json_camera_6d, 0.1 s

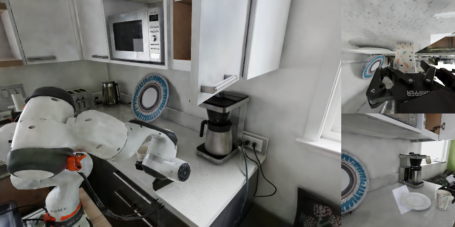R -129 240 989, -52 7 85, -83 23 -52, 87. Camera 643, -2 -93 -36
{"arm": {"position": [-0.129, 0.240, 0.989], "rotation": [0.230, 0.971, 0.058, -0.825, 0.226, -0.517], "gripper": 0.087}}

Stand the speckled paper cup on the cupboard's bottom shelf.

{"arm": {"position": [-0.132, 0.239, 1.000], "rotation": [0.226, 0.973, 0.050, -0.826, 0.219, -0.519], "gripper": 0.087}}
